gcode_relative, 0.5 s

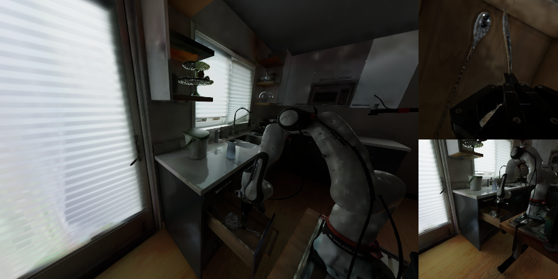R 351 113 -251, -17 23 -96, -47 84 29, 5. Camera 63 627 469, 76 -58 -29, -60 -80 3

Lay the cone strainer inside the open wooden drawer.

G91 G1 X0.1 Y0.0 Z-1.3 A-0.2 B0.1 C0.0 S0.0
